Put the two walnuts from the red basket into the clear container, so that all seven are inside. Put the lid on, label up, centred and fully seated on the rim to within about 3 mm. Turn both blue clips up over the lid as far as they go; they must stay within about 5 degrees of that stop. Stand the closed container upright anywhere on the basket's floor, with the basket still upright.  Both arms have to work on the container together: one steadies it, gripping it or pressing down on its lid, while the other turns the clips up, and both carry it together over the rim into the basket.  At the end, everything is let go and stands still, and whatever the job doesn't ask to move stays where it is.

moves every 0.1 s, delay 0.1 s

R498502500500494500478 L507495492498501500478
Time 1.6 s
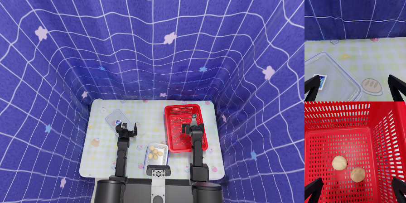C563 R566799354502582557600498499099e576794255 L455796360507536593600501493099e437795240

R495505500499487500478 L514489485496501499478
R497508500498480499468 L527481471494503499466
R496512500497474499481 L540480460492504497479
R497513500497472498490e548480510 L546482456491505496478
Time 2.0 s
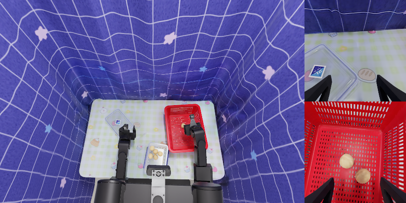C563 R563800354487582556597500522060e583791255 L459795352507546588600501491059e438795237

R498512502498472498500e548476516 L545486455490505496491
R500511502498478497500 L542490456490505497495
R500511502497485498500 L543494456489505496500e516497478
R497507501498492500500 L542501457490504496500e512496477
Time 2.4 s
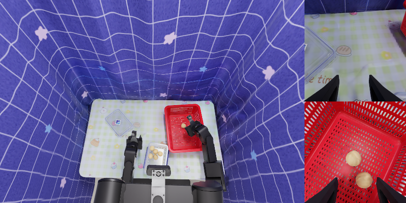C563 R561803354470583547583499555055e599784259 L474793334513562578599497486043e446795227

R500505501e512491506 L542505457491505497500
R501502500e512492504 L535511463492504497500
L527509474494502496500
R498499501 L513503488497501498500e496499496
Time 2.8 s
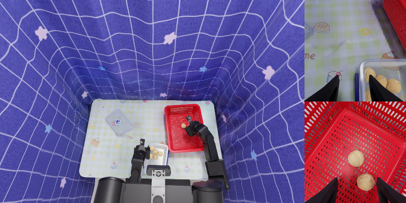C563 R562805354469584545581499558055e603781260 L487798317518572567598493482043e450793218

R497499501 L507499496e493501503
R498500501 L504497500
L500498501
L501497501
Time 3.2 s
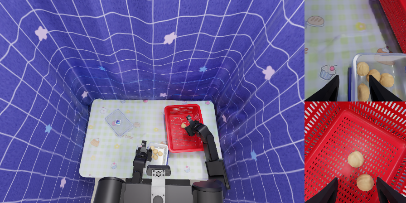C563 R561804354468584545581499559055e603781261 L489798316519573566598491482043e450793217

L501497501
L501497501
L500497501
L500497502
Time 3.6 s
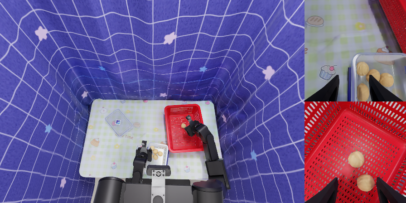C563 R561805354468584544581499559055e603781261 L489798316519573566598491482043e450793217

L500497502
L500498501
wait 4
R491521510 L503511498500498500500
R482543521 L506522496500497500500
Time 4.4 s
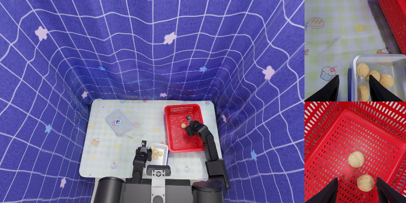C563 R561805355468583545581499559055e602781262 L489797317519571568598491482043e450793217

R482547517496500500500 L507535492497498500500
R487536510495500500500 L508545489494499501500e490497493
R498517506 L506533491494500500500e487499501
R502506503 L506521493495503501500
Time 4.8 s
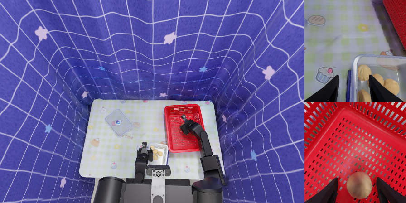C563 R555819362467584544581501559055e597783267 L490805316517570570599491486043e449792215

R499502500501500499467 L500511498498500501460
R499501500501500499467 L502508499498500500460
R499502498500499499481 L502509498497500500471
R498501498500499499489 L502508498498500500491
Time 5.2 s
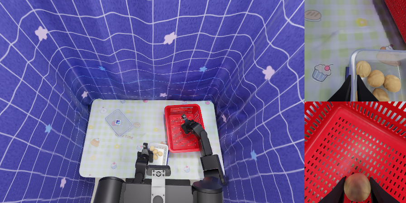C563 R555819362468584544581500559034e597782268 L490807315517570569598492484005e446792216

R499501499500500499489 L502508498
R499501499500500500489 L502509498
L502508498
L501508498
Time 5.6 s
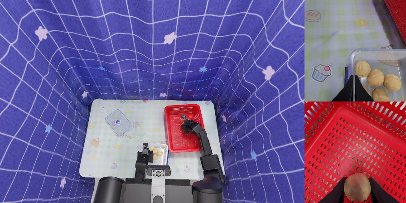C563 R555819362468584544581500559034e597783268 L490807316517570569598492484002e446792216

L501508498
L501508498
L501508498
L501508498
L502508498
L502508498
L501508498
R502488498 L493507501
R504475496 L486507504
R497454489503498502490 L476505507
R493440484507497504490 L466504510499499503498
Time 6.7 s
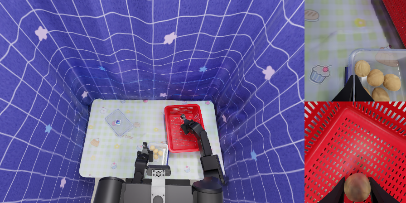C563 R554815360467585541580502560034e597783267 L490807316520570568598489483002e445792217

R480443475511493507490 L465503510499498504498
R469452468513490510490 L469502508499497504498
R461468459510488508490 L481502504500498502534
R458476457508488507490e501505479 L487502502500498502534
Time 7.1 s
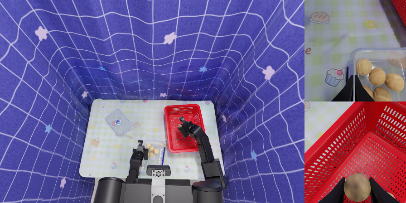C563 R543795348453575547572501569034e598784259 L482807320519571567598490483010e439792220

R452483455505487506490e498504484 L491488500500499502525
R450491452503484503490 L494473501500499501506
R451495452502485503490 L472461510509502501500
R449496452502486504490 L452457518517504500500
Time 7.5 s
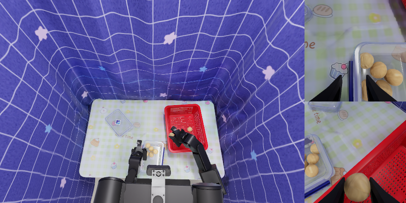C563 R523791331440569541558502582034e595787253 L480803320522572566597488481035e432790221

R450498452503486503490 L425473516518504506500
R451498452502485503490 L425484514518505506500
R451499453502486503490e483508493 L439495506511504506500
R452501454502486502490 L451504501505502505500
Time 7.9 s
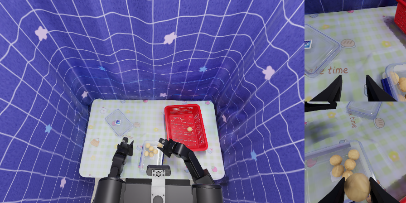C563 R503792314431566531541500591034e587791249 L455794327525555580596498471035e411782221

R452505451499485496490 L475503500503501502500
R452507453498486491490 L487504497
R459503462499489494490 L497502497
R470503472499492495490 L497501497
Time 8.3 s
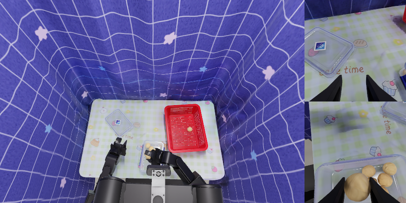C563 R487794298433572518525500597034e578794249 L449795328525553581595500470035e404777219

R487505485499496496490e494500508 L497501497
R494502495e502499508 L497501497
R502503501 L498501498
R504503504
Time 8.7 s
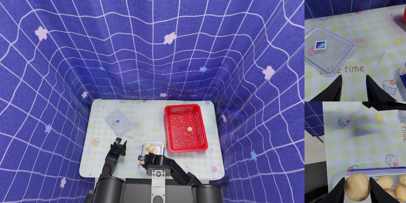C563 R480794292434574513520501598034e573795250 L449795328525553581596500470035e404777219

R504503504
R503502503
R502502503
R501502501
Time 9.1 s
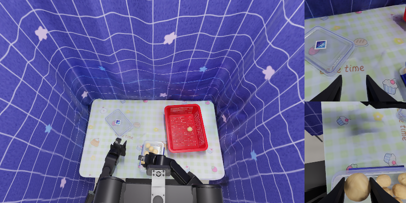C563 R481795293434574513520500598034e573795251 L449795328525553581596500471035e404777219

R501501501
hold
hold
hold
R503510498495495499490 L490503508498499500478
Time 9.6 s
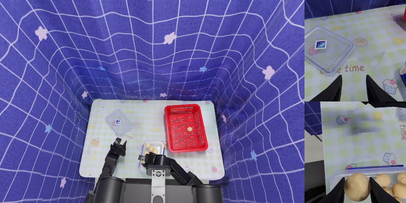C563 R481795293434574513520500598034e574795252 L449795328525553581596500471035e404777219

R505520496491490499490 L480507516495498501478
R509534499488488497490 L462514533493497503475
R509540497487487496490e523487532 L452513547493496503488
R508543498489489496490e519488531 L444517551491495504500
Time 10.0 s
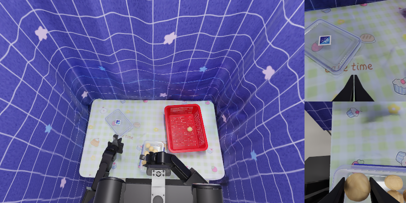C563 R483803291433574495506512599034e578793257 L441800334523560576596499472001e400776226

R509542498491491496490 L445519549490495503500
R504534497493496498490 L445520548490495503500
R502527497496499499490 L446520547490495503500
R502517499 L448522546489495502500
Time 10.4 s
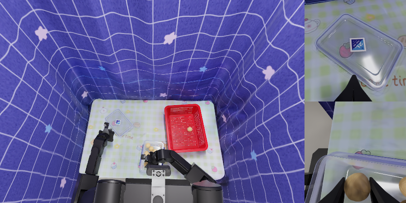C563 R484816291436575481496522598034e583790265 L421806353516571569597500477000e394773244

R502513498 L450523545488495502500
R500506497499500499514 L458519537490496502500
R500503497499500499513 L467514529493496501500
R499501496499499500510 L483509514495498500500
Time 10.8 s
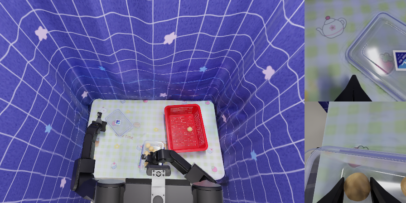C563 R485820291437575481497522597045e583790265 L403814370510580559598501482000e391769262

R498501497 L495504506
R498501497 L502500503
R498500497 L502498504
R499499497 L502498504
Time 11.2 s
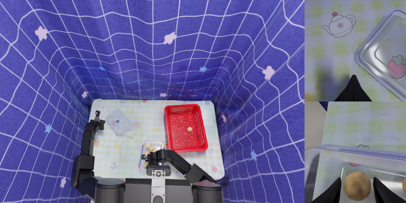C563 R485821291438576480496522597046e583790265 L401815370510581557599500483000e391768265

R499499498 L502498504
L501497504
L500498503
hold
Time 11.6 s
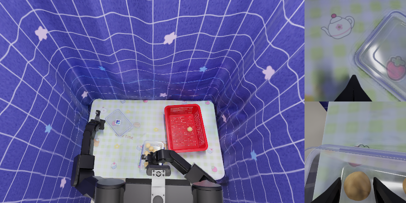C563 R485821291438576480496522597046e583790265 L401815371510581557599500483000e391767266

hold
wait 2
R499487499 L498509501
R499475499 L496519502
R498454502509508503500 L496522501
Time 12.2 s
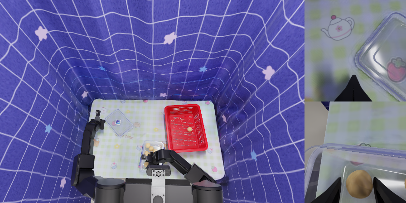C563 R486819290439576478496525597046e583790264 L401816372511581558598500482000e391767267

R498440505517516505500 L500518500
R509440507516520509510e512503469 L507509503
R519448514513522511510e518499469 L512505505
R540469529510524509506 L519504511
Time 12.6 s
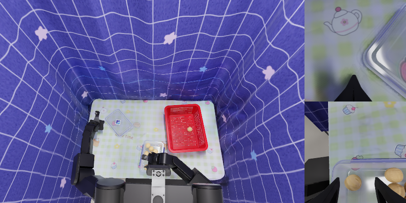C563 R488798294432573510522506597055e586790254 L399820372509581557599501483000e392767269

R549480533506525511500 L522504514
R556492537503527504500 L529503519
R555494538502529499500 L532503522
R552492537501529498500 L543503527
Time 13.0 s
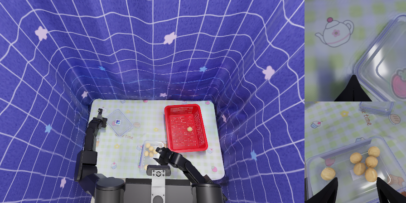C563 R505793305434566535551506586055e595788243 L404820378509581558599501483000e395768273

R553493536501528498500 L550504530
R555494538501527497500 L553505527
R555495538500528497500 L550505523
R554496538501528497500 L538505515
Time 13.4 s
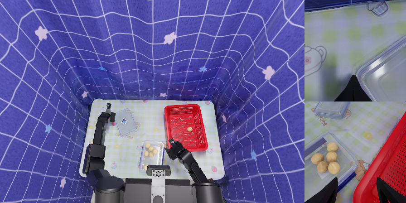C563 R529791321458569559583504555055e595788236 L421820389509581558599501483000e404771283

R552498537501528498500 L531505510
R552508537498528497500 L519506504
R552515538495527496500 L513505501
R549523538492525496500 L509504500
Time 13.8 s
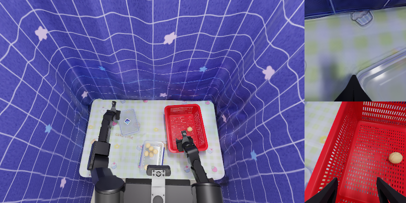C563 R549794333485572568598502520055e591790238 L427820391509581558599501483000e409772287

R548530536489524496500 L509504499
R539530527489519497500 L509504500
R528524521492514498500 L509504500
R517513511496508498500 L509504499
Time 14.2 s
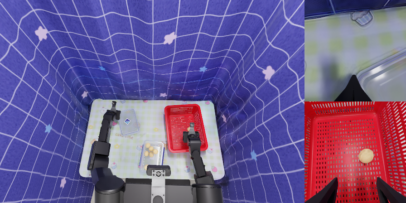C563 R563803343502580560600500497055e587791244 L427820392509581558599501483000e409772287

R508504506499503499500 L507504499
R505499503 L504504498
R505498503 L503504498
R505498503 L502503498
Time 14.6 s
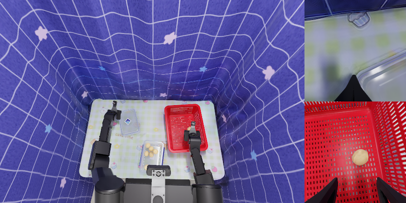C563 R565806344504582557600500493055e586792246 L428820392510581558599500483000e409773287

R505498503 L502503499
R504498502 L502503499
R503499502 L502503498
L501503498
L501503498
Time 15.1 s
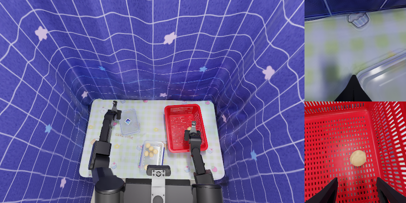C563 R566805344505582557600499492055e586791247 L429820392510581558599500483000e410773288

L500503498
L500503498
R501514510 L500503498
R503529520 L500503498
R502537521 L500502498
R501535517497501501500 L500502498
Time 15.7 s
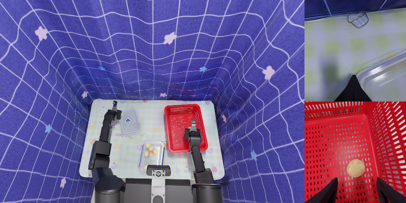C563 R568812351507580559600498491055e586792249 L429820392510581558599500483000e410773288

R499526512 L500503498
R497520509 L500503498
R496512504498499502467 L500502498
R496506500499499502467 L500502498
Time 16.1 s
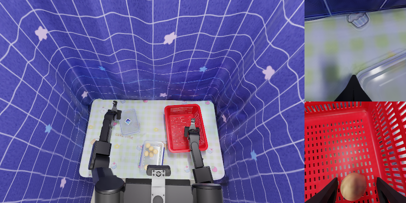C563 R569820355508581558600498490042e585792252 L429820392510581558599500483000e410773288

R496502499500499501480 L500503498
R496501498499499501488 L500502498
R496502498499499501488 L500502498
R496501499500499501488 L500502498
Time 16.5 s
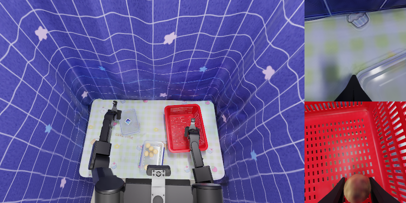C563 R569820356507581558600498491035e585792253 L429820392510581558599500483000e410773288

R497501499 L500502498
R498501498 L500502498
R499501498 L500503498
L500502498
L500503498
L500503498
L500502498
L500502498
R500488497 L500502498
R500476494 L500502498
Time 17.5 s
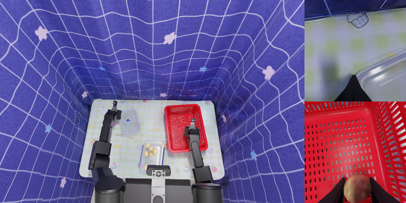C563 R568820355506582557600499491035e585792252 L429820392510581558599500483000e410773288

R492454490504498500490 L500503498
R486441485507495500490 L500503498
R473442478513489500490 L500503498
R463449474517485500490 L500503498
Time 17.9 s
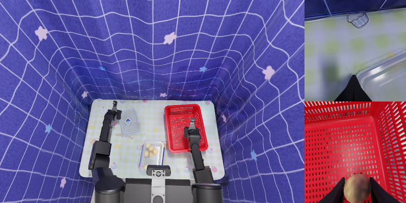C563 R563804350501579561600501496035e585792250 L429820392510581558599500483000e410773288

R454465466513483501490 L500502498
R451471465511482501490 L500502498
R450478465508481501490 L500502498
R449484463505480501490 L500502498
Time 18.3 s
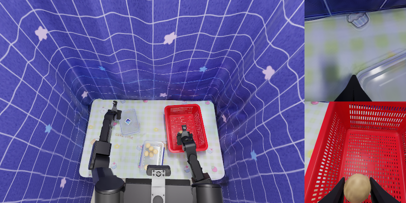C563 R543792338484568571598502520035e585792242 L429820392510581558599500483000e410773288

R448488462503480501490 L500502498
R448489462503481501490 L500503498
R447490462503481502490 L500503498
R446491463503481502490 L500503498
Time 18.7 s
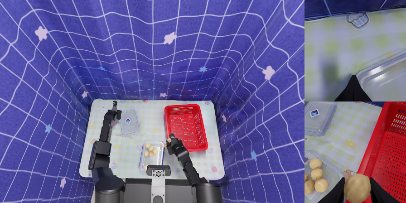C563 R522788324464566566588502547035e584792238 L429820392510581558599500483000e410773288

R446496463503481501490 L500503498
R446502463502480501490 L500502498
R448513462497481496490 L500503498
R450521465494483491490 L500502498
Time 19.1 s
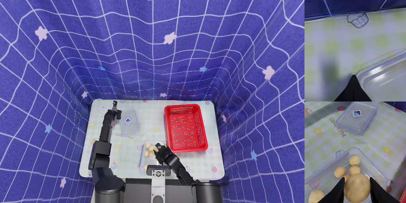C563 R498789308445565553569500572035e578794238 L429820392510581558599500483000e410773288

R458521474494486492490 L500502498
R469516484496490494490 L500502498
R487510496499496496490 L500502498
R495504501 L500502498
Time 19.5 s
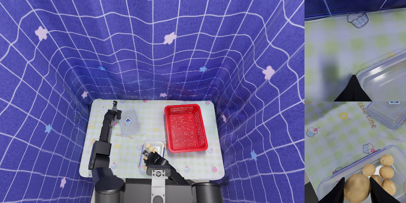C563 R485796299443573538558502581035e571796240 L429820392510581558599500483000e410773288

R500501504 L500502498
R500500503 L500502498
R500500503 L500503498
R500499502 L500502498
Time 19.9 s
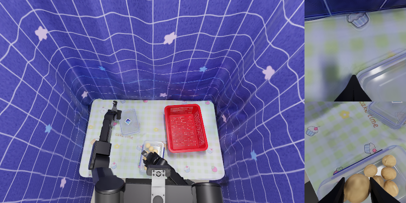C563 R485796300444573539558501581035e570796241 L429820392510581558599500483000e410773288

R500499502 L500502498
L500502498
L500502498
L500502498
L500503498
R500510501494496501490 L500502498
R500520501487491502490 L500502498
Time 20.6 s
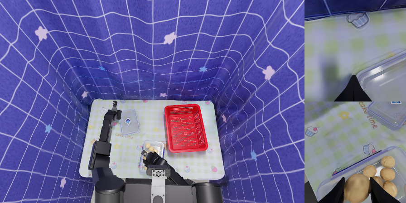C563 R483796299441573535555505583035e571796243 L429820392510581558599500483000e410773288

R505532507484491501490 L500502498
R510541510483492500490 L500503498
R509544507484493499490 L500502498
R509543507487495498490 L500502498
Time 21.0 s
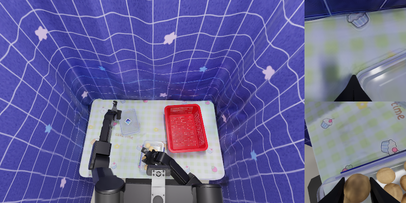C563 R482806299434574511542524588035e575795249 L429820392510581558599500483000e410773288

R508535505492498499490e513495512 L500503498
R508529504497501498490e511496505 L500502498
R507520499 L500502498
R503513497 L500502498
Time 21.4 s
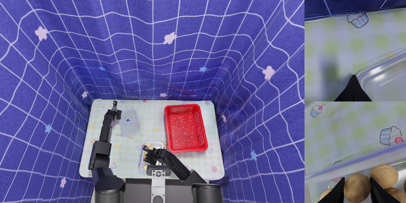C563 R484817301434575503540531586035e578793254 L429820392510581558599500483000e410773288

R504508498499500499514 L500502498
R504506498499500499512 L500502498
R504504498500500500509 L500502498
R504504498 L500502498
